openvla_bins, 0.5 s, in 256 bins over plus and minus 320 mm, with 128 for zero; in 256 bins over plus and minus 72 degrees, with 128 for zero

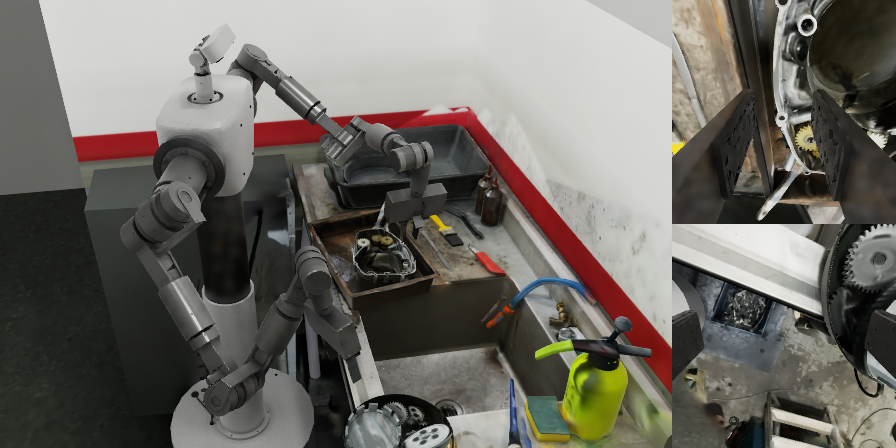R 19 332 1592, 24 82 52, 51 34 -79, 94. L 214 33 1992, -6 69 72, -95 17 -25, 31. Camera 1305, 0 -83 -56

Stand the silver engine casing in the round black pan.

128 128 128 128 128 128 254 128 143 145 128 127 128 81
